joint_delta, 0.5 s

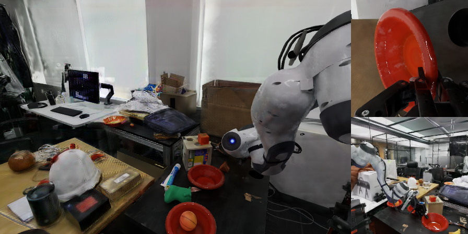R joints 48 79 -50 -112 -18 166 32, 575 -190 118, 14 -81 -57, -12 56 -82, 16. Camera 244 584 604, 71 -61 -35, -65 -76 1

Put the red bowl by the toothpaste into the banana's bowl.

R543491505485493498521501
